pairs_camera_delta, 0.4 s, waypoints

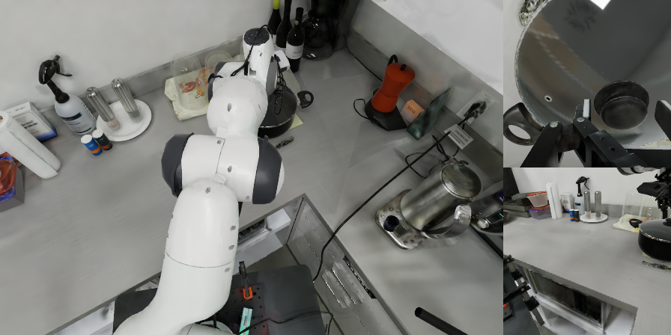R 54 -270 1096, 12 24 96, -92 -33 20, 66. Camera 971, -1 -50 -87

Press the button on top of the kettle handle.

position x=-1 y=-3 z=-2 rotation rx=-0.2 ry=-0.2 rz=+0.2 grip=-1
